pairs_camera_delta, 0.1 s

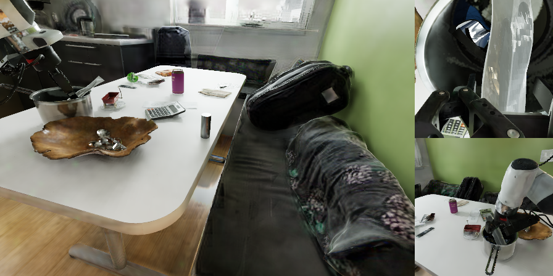R -462 -140 702, 23 73 65, -63 -39 67, 70. Camera 331, 6 -87 -49

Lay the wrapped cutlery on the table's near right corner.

position x=+0 y=+0 z=+1 grip=-1
